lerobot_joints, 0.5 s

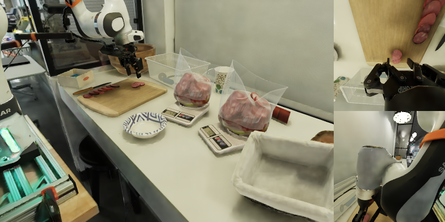R joints 27 27 -7 -126 0 165 12, 569 198 81, 19 3 -98, -14 99 0, 67. Camera 1 -667 416, 59 66 -47, 73 -68 -3
{"j1.pos": 26.6, "j2.pos": 27.2, "j3.pos": -7.0, "j4.pos": -125.9, "j5.pos": 0.2, "j6.pos": 164.8, "j7.pos": 12.1, "grip.pos": 75}

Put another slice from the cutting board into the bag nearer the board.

{"j1.pos": 27.1, "j2.pos": 28.1, "j3.pos": -7.5, "j4.pos": -124.9, "j5.pos": 0.0, "j6.pos": 163.9, "j7.pos": 12.8, "grip.pos": 74}
